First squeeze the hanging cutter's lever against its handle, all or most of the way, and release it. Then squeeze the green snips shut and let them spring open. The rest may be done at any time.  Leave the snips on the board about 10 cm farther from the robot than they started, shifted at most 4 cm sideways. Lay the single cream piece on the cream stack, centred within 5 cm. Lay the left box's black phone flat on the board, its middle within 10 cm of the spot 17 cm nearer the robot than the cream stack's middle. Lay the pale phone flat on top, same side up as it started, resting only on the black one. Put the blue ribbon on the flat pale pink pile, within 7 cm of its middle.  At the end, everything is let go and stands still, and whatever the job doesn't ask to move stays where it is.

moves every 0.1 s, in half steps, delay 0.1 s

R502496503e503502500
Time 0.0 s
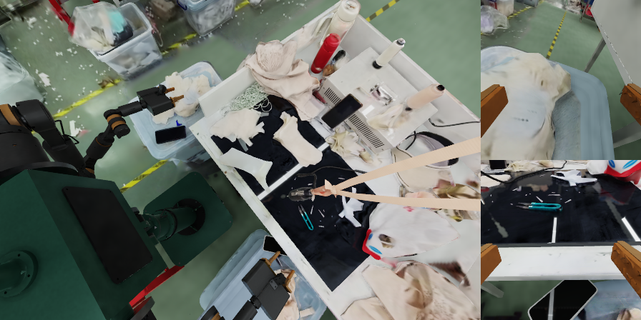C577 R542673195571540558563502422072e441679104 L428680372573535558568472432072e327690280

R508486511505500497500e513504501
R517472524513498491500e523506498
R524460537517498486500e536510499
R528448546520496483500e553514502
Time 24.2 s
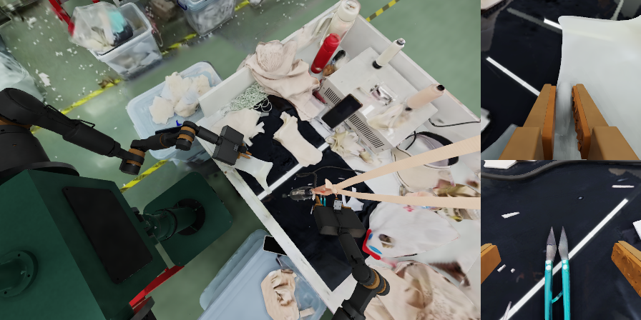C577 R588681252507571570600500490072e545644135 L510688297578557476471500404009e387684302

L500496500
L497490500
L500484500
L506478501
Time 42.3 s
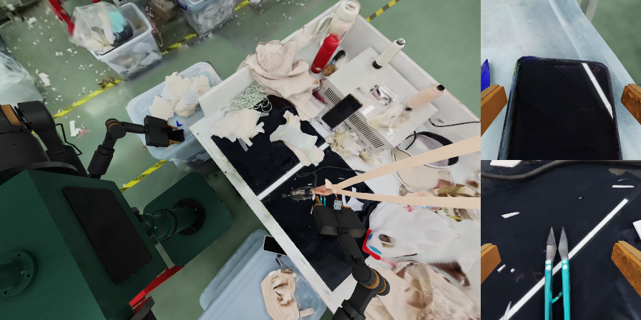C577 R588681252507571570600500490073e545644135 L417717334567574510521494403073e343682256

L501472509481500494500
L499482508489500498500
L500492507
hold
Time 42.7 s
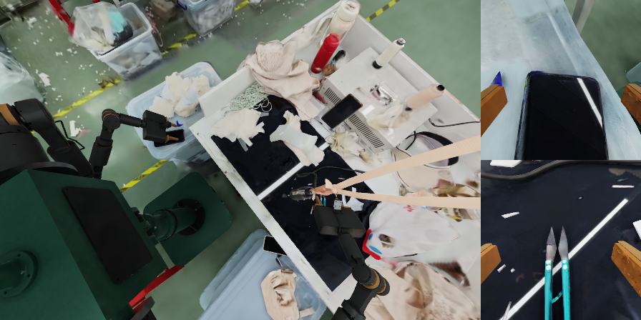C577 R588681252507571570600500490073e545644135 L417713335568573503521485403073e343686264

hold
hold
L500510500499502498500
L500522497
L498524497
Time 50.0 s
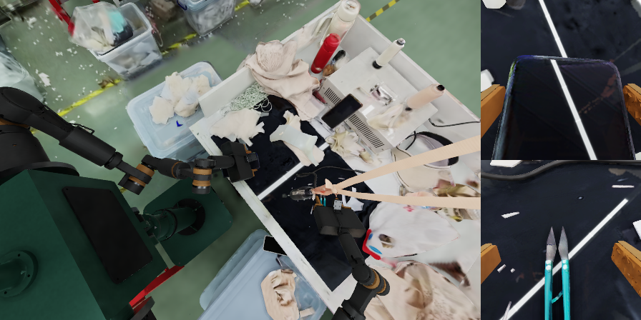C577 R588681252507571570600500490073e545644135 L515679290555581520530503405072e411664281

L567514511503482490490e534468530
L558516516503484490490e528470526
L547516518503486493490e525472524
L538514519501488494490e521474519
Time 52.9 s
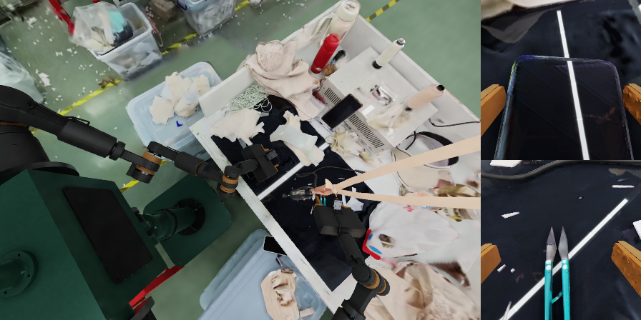C577 R588681252507571570600500490073e545644135 L535687296558574533550500413073e421653290

L500478500
L500476500
L502474499499502498460
L500474500499502498460
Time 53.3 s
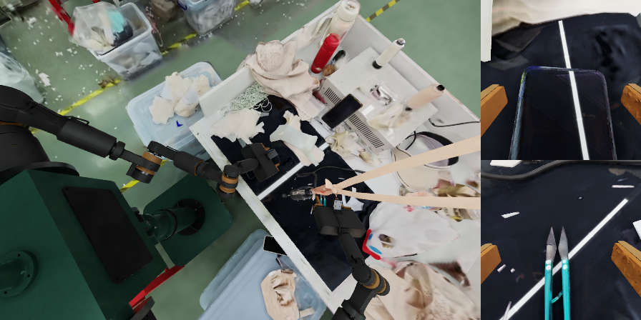C577 R588681252507571570600500490073e545644135 L536681295559574532549499413064e422652290

L500474500500500500466
L501474502500500500478
L503484500500500500489
hold
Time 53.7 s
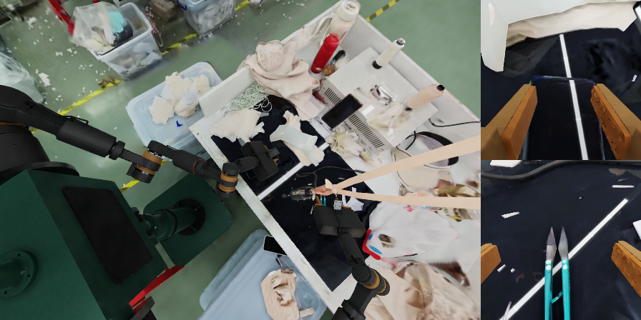C577 R588681252507571570600500490073e545644135 L536676296559574532549499413033e423650290

hold
hold
hold
L495498503e498502501
L483496514501500504500e496506505
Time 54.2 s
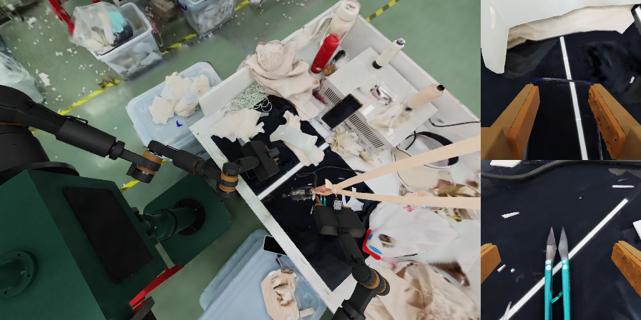C577 R588681252507571570600500490073e545644135 L535676296559574532549499413031e423650291

L468492528503500510500e496510508
L453486541502500513500e492514513
L435484551502502516500e488520518
L420484557501506519500e485526523
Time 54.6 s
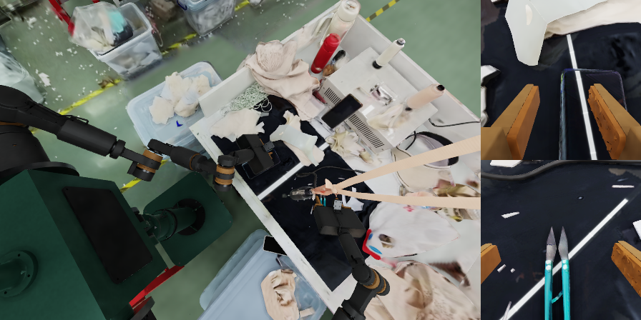C577 R588681252507571570600500490073e545644135 L525673304551579533548506412031e421653293

L407484559498508521500e483526524
L392482559497510524500e481526525
L383482556497514524500e480526527
L375486552495516523500e476528529
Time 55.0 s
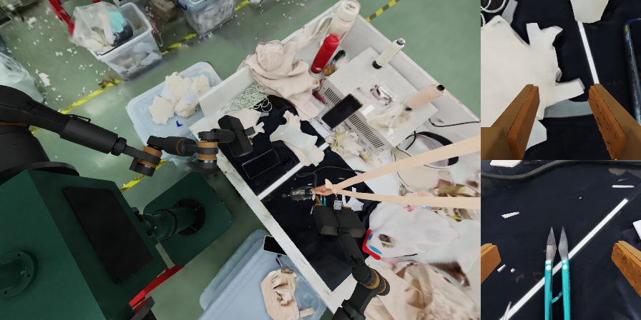C577 R588681252507571570600500490073e545644135 L501669317538588528538513408031e417659299

L367488547493518522500e476528529
L365486541494522519500e475528527
L369492534493524517500e476524525
L375494527494524516500e477522523
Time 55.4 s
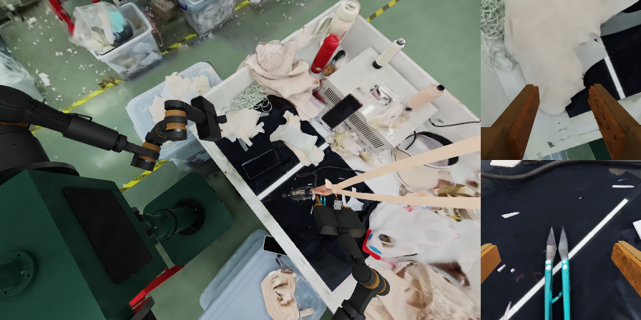C577 R588681252507571570600500490073e545644135 L472667326527594518519513403031e412664304

L384494523495522513500e479520522
L399496517494520509500e481516518
L418500512496518508500e483514514
L440500508498514504500e488510511
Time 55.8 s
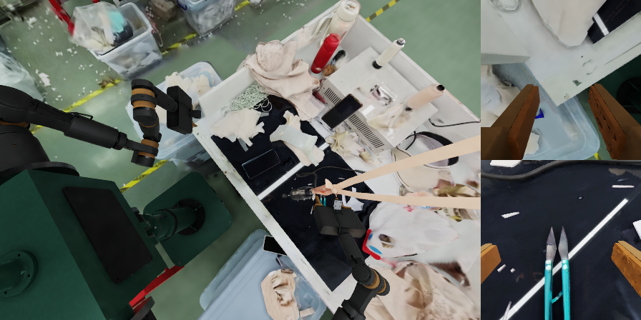C577 R588681252507571570600500490073e545644135 L449666330521597511502511401031e408667308

L467500506498508501500e493506507
L490500503e498502504
hold
hold
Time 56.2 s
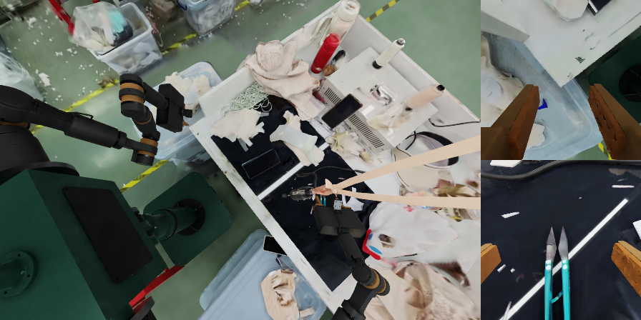C577 R588681252507571570600500490073e545644135 L445666330521597509498510401031e406669310

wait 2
L495514506500500503500e491508501
L482548523497506507500e466528507
L461590542495512513500e435550512
L436622558493514517500e409562513
L411638565491516519500e388566511
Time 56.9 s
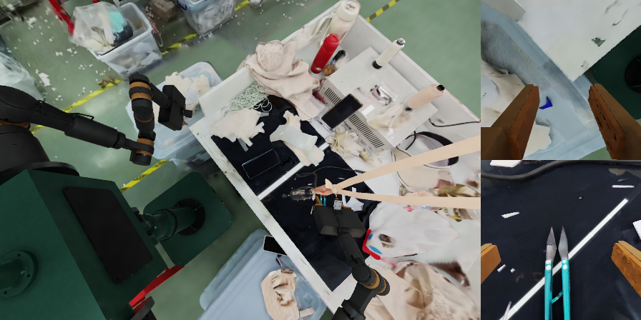C577 R588681252507571570600500490073e545644135 L437683339514599505489506401031e394677312

L396636564494516519500e384558509
L391620560495514518500e389546505
L405592545498510514500e407532504
L438552527499506508500e442518502
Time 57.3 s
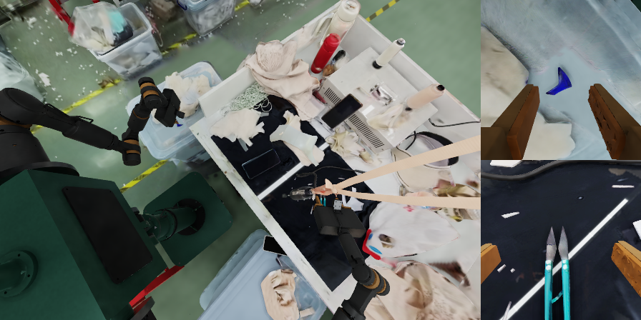C577 R588681252507571570600500490073e545644135 L416709352502600500478501403031e374687313

L474520508e478506501
L495504503
hold
hold
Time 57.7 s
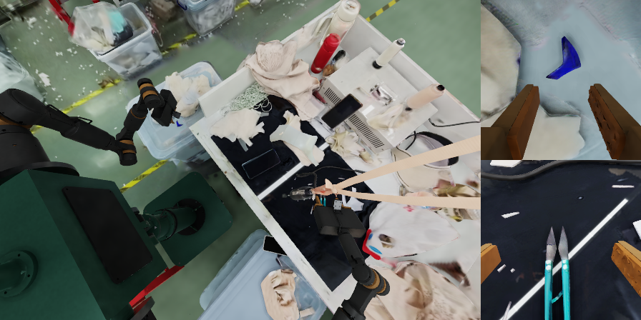C577 R588681252507571570600500490073e545644135 L413711353501600500476500403031e368689313

hold
L503508500500498500500e498502497
L504524502500496500500e491504491
L504528502e489504491
L500516500e494502495
hold
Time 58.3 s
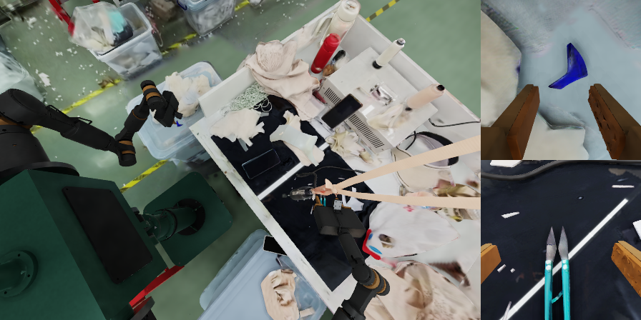C577 R588681252507571570600500490073e545644135 L414715353501600500477500403031e367689312

hold
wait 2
L505506497500498500504
L508512494
L510514493
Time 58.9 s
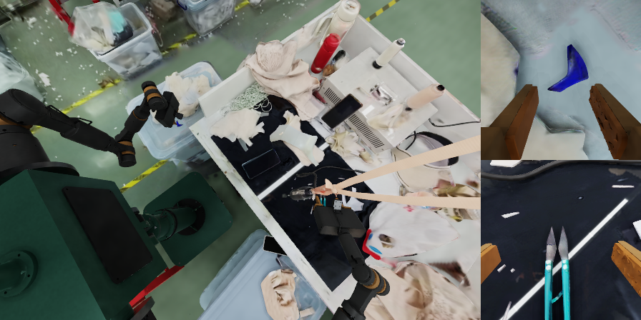C577 R588681252507571570600500490073e545644135 L415717353501600500479500402034e367689311

L513514494
L514514492
L513512494
L507512495
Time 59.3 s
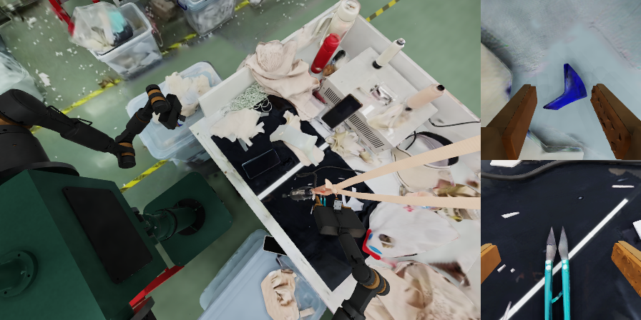C577 R588681252507571570600500490073e545644135 L418720352501600500479500402034e367690310

L502514499
L500512500
L498510501
L500508500
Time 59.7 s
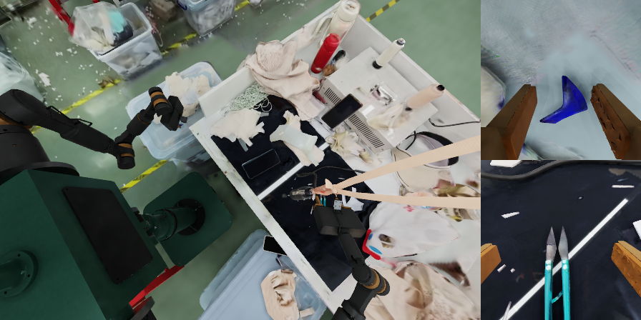C577 R588681252507571570600500490073e545644135 L418722351501600500478500402034e366690309

L499506498
L500506500
L500504500
L500502500500502500495
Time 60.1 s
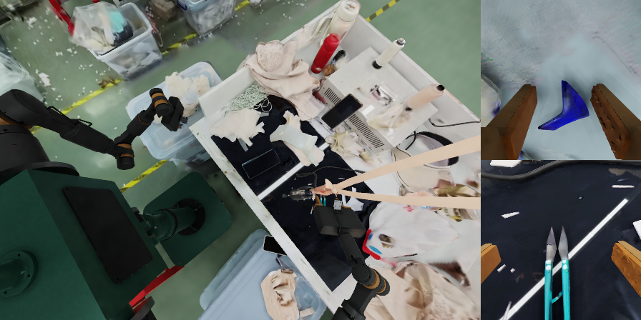C577 R588681252507571570600500490073e545644135 L418723351501600500478500402034e366690309

L500500500500502500495
L500500500500500500495
L500500500500500500495
L498500501500500500495
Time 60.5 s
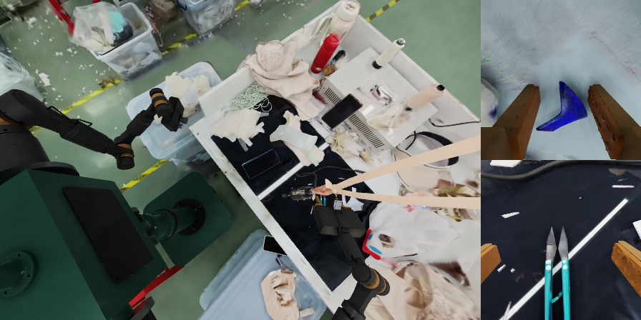C577 R588681252507571570600500490073e545644135 L418723351501600499478500403028e366690309

L500500500500500500495
L500500500500500500495
L500500500500500500495
L500500500500500500495
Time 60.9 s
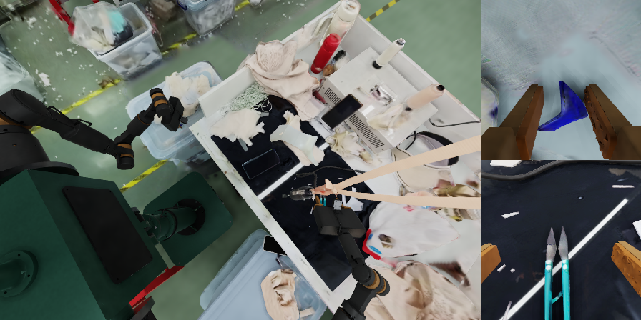C577 R588681252507571570600500490073e545644135 L418723351501600499478500403025e366690309

L500500500500500500495
L500496500500500500507
L500490500
L500482500
